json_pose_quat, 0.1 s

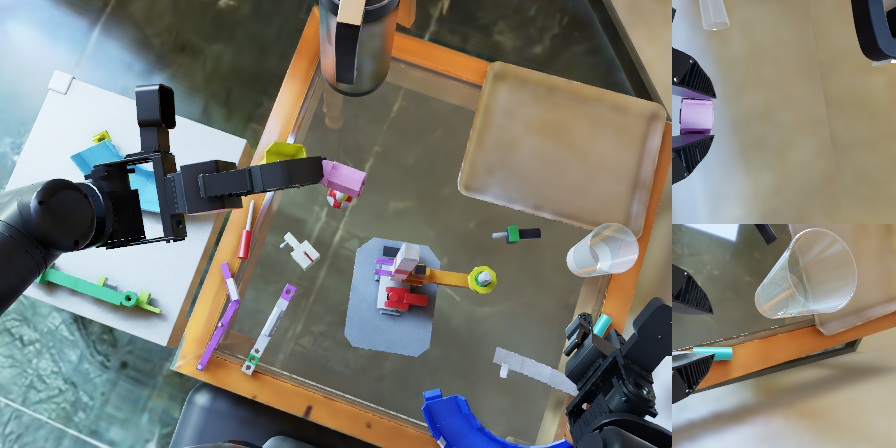R 326 -308 75, 50 -9 -86, -25 -97 -4, 32. L 362 102 312, 42 -89 18, -26 7 96, 31. Camera 172 16 1086, 18 6 -98, 31 -95 0
{"right": {"position": [0.326, -0.308, 0.075], "rotation": [0.012, 0.956, -0.125, 0.264], "gripper": 0.032}, "left": {"position": [0.362, 0.102, 0.312], "rotation": [0.729, 0.635, 0.073, 0.245], "gripper": 0.031}}

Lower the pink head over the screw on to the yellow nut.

{"right": {"position": [0.312, -0.323, 0.073], "rotation": [0.038, 0.957, -0.136, 0.254], "gripper": 0.031}, "left": {"gripper": 0.000}}
